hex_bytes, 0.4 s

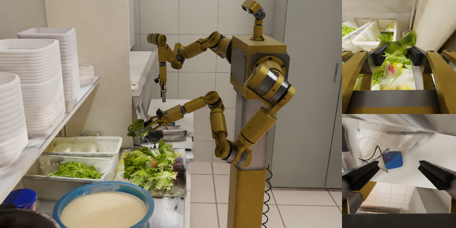R -48 753 2306, 1 100 -1, -10 1 99, 91. L -152 696 1686, -90 44 2, 2 -1 100, 49. Camera 842, 0 34 94, 100 0 0

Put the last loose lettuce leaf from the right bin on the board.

8008008008008008000006DB81684880080080076C
